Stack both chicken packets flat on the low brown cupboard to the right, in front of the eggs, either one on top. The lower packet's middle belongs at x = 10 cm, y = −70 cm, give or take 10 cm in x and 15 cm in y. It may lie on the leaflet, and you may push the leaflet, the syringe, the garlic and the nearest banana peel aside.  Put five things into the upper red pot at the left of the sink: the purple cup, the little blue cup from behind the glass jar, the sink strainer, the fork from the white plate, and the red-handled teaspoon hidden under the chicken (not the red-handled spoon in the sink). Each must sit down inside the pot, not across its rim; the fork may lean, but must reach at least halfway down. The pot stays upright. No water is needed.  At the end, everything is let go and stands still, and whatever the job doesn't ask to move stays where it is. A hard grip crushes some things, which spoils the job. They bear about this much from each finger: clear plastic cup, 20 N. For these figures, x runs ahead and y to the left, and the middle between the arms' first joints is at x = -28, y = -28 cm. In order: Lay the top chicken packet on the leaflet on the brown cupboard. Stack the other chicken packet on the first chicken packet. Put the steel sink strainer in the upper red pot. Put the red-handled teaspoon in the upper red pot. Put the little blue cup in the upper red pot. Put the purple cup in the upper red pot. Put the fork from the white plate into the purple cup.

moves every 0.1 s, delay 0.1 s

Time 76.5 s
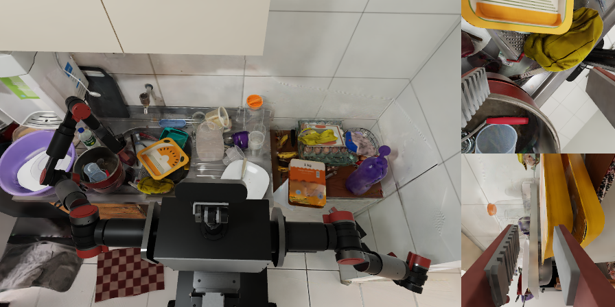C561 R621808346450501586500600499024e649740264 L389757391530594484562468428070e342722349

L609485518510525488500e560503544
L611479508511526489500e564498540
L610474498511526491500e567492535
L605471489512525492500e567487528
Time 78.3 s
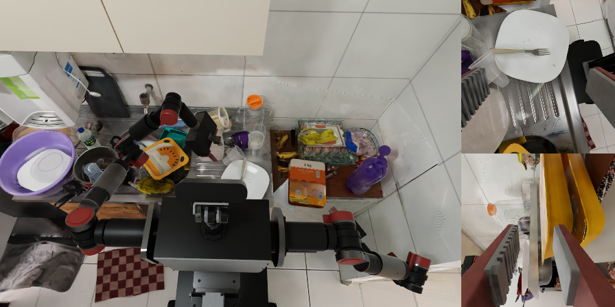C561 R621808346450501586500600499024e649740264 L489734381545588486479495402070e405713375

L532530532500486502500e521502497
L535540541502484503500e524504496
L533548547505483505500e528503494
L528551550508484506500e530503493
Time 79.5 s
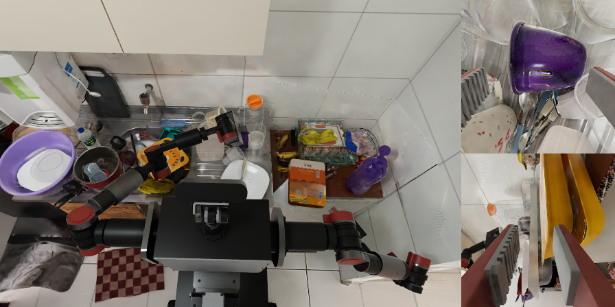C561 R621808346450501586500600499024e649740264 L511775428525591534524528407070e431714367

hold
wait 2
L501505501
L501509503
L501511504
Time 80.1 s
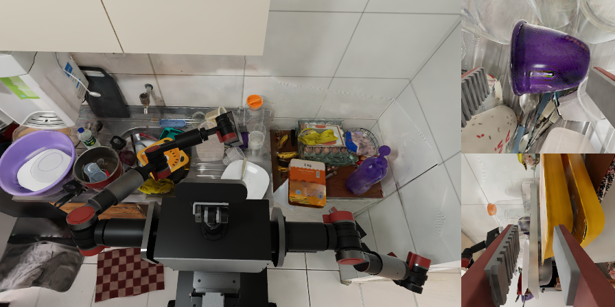C561 R621808346450501586500600499024e649740264 L511776428525591534525528407070e432715367

L502511504500501500500e510513492
L502512502e510516490
L501513500
L501511499
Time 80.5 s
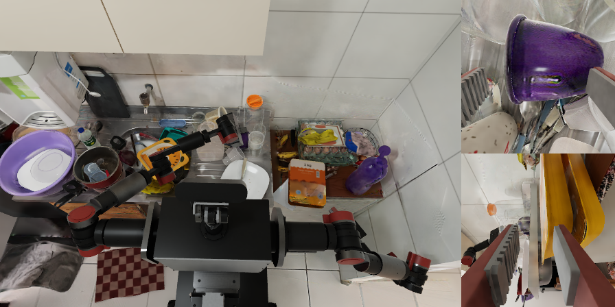C561 R621808346450501586500600499024e649740264 L512781430525590534524529407070e435719364

L501510498
L501509496e505516491
L501507495e506518490
L501505495
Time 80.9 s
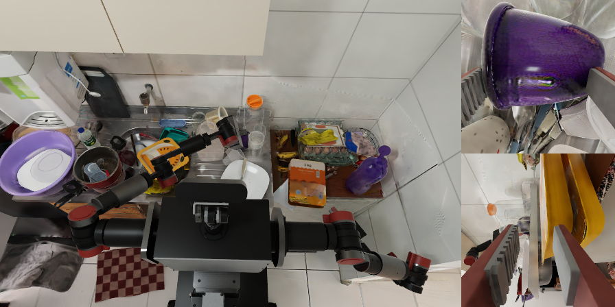C561 R621808346450501586500600499024e649740264 L512785429525590534524529407070e436723362

L501504496500500500493
L501505496500500501493
L500505497
L500501498500500500485e503508495
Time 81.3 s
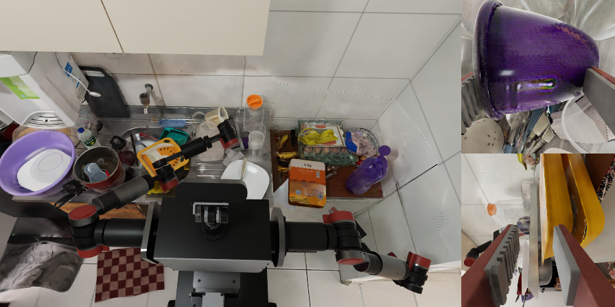C561 R621808346450501586500600499024e649740264 L513786428525590535523529407065e437726361

L500497499500500500485e503507495
L500497499500500500478
L500496500500500500482
L498496499500500500476
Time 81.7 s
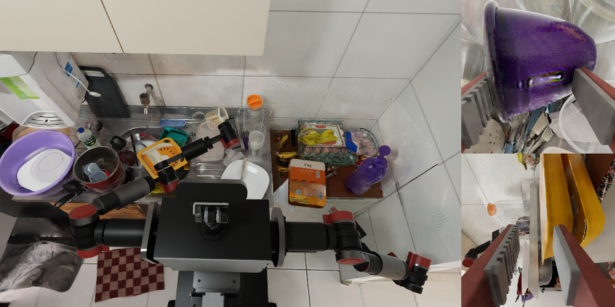C561 R621808346450501586500600499024e649740264 L514784427526590535523530407046e438727359

L498495499500500500483
L499496500500500500478
L500496501500500500485
L500499500500500500486
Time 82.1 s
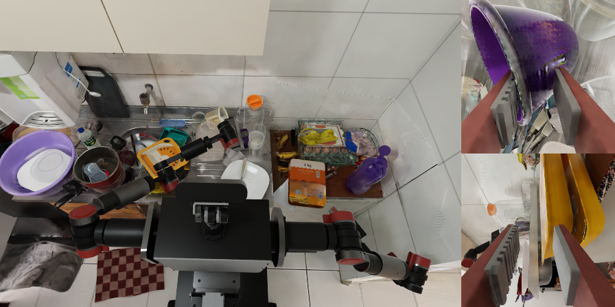C561 R621808346450501586500600499024e649740264 L513783427525590535523529407020e437727360

L500500500500500500491
hold
hold
hold
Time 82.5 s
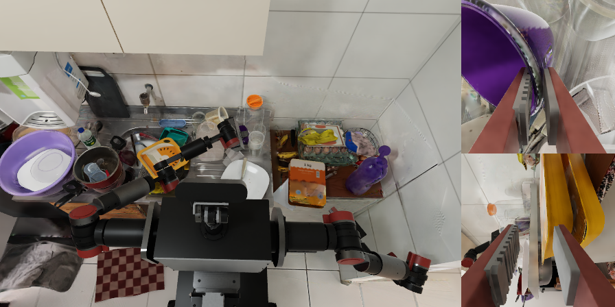C561 R621808346450501586500600499024e649740264 L513783427525590535523529407008e437727360

hold
L500501500500500500493
L500501500500500500493
hold
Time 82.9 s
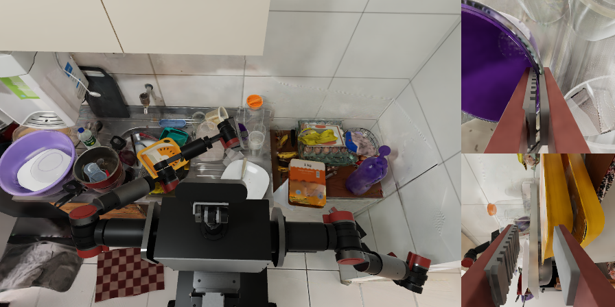C561 R621808346450501586500600499024e649740264 L513783427525590535523529407002e437727360

hold
L500496499
L500492497
L500491496
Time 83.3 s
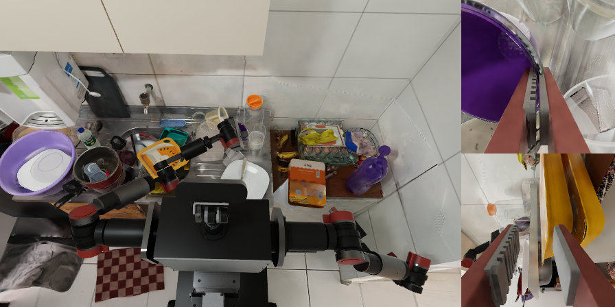C561 R621808346450501586500600499024e649740264 L513783426525590534523529407001e437727360

L500491496
L500491496
L500491496
L500491496
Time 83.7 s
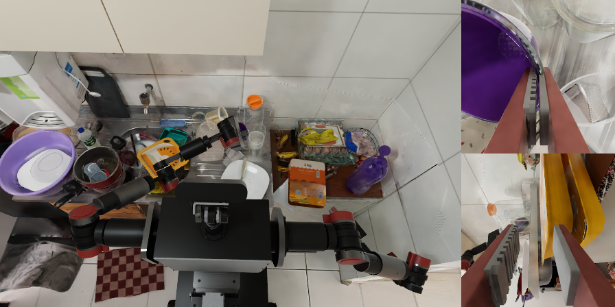C561 R621808346450501586500600499024e649740264 L513779424525590534523529407001e437727360

L500492495
L500496497
hold
hold
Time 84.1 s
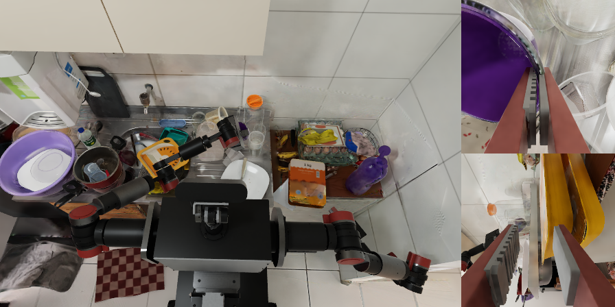C561 R621808346450501586500600499024e649740264 L513776423525590535523529407001e437727360

hold
L500494499499500498500e497500502
L499477497496501493500e491496506
L496452494493503488500e483492512
L492427491492506483500e477486516
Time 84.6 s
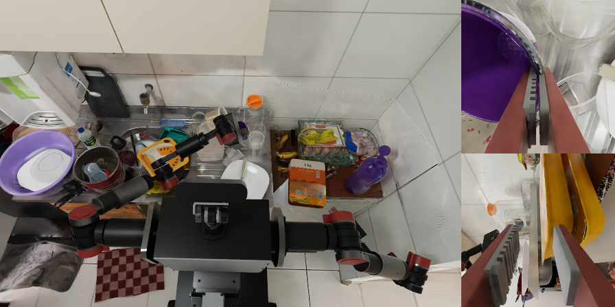C561 R621808346450501586500600499024e649740264 L513769422532590530524523406001e434726362

L486406488494509480500e472483517
L478394483498513479500e470481517
L471393477504515480500e470480515
L466405474508514483500e473482512
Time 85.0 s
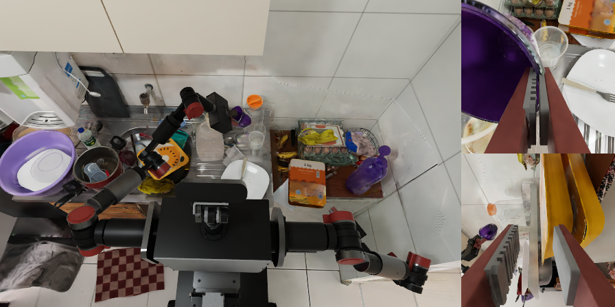C561 R621808346450501586500600499024e649740264 L505729415560578516513511401001e423719369

L469427476508512488500e479484508
L479457485506508494500e488489505
L492484494503503498500e495495502
L499497499
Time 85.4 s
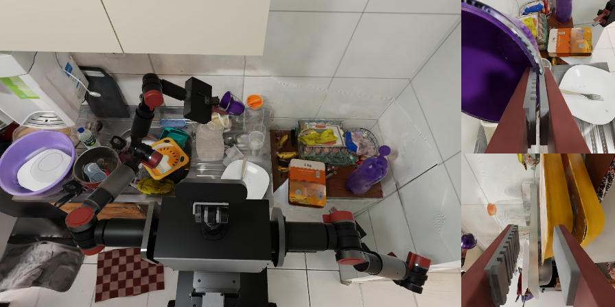C561 R621808346450501586500600499024e649740264 L495703408573566514501519402001e415714372

hold
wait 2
L495502501500500501500e497501501
L483509505500498503500e488502502
L465517509500496507500e475503504
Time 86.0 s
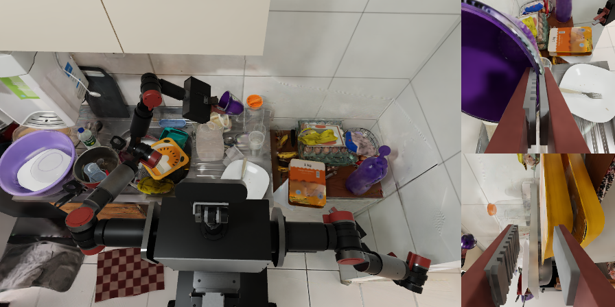C561 R621808346450501586500600499024e649740264 L493703408573567514501520402001e413714373

L448525512500494511500e463503504
L433531512500493514500e453504503
L419536509499492516500e445504500
L408538505498491519500e438502495
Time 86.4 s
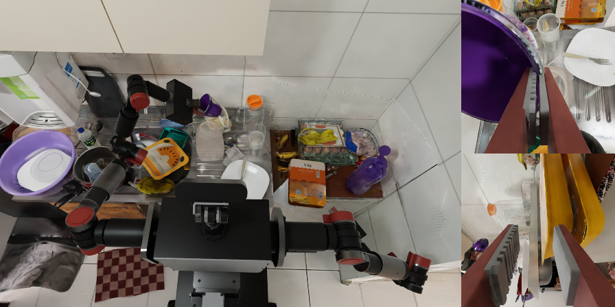C561 R621808346450501586500600499024e649740264 L469714413559578520506521402001e397715374

L400538498497490521500e434499490
L393536489495489522500e432496484
L390533480494489523500e433493478
L393527472493490524500e436490473
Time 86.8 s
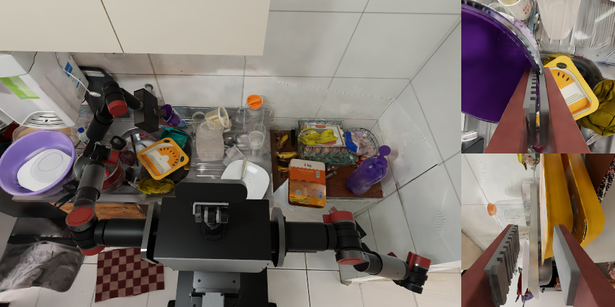C561 R621808346450501586500600499024e649740264 L427730411529593522514519403001e370714370

L398521465492490523500e442488470
L405515460492490521500e447487467
L415509458492491519500e454486466
L428504459492492517500e463486469
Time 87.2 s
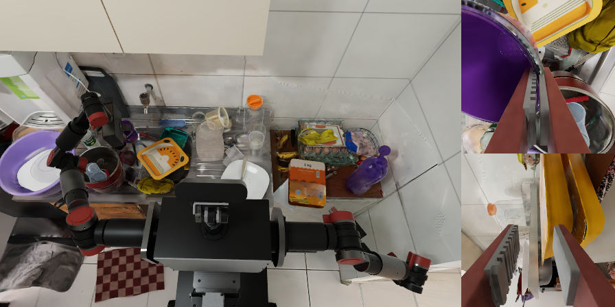C561 R621808346450501586500600499024e649740264 L385738397495599514523515404001e346710358

L443501464493493514500e472487473
L459499472495495510500e480490479
L476498483497497506500e489494488
L491499493499499503500e496497496
